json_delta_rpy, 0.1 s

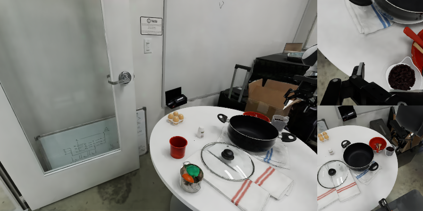R 513 -366 183, 2 44 -90, 100 -5 0, 84. Camera 328 713 595, 72 -51 -46, -57 -82 2

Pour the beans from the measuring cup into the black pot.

{"arm": {"position": {"x": -3.7, "y": -5.2, "z": -8.8}, "rotation": {"roll": 0.3, "pitch": 0.3, "yaw": -1.5}}}
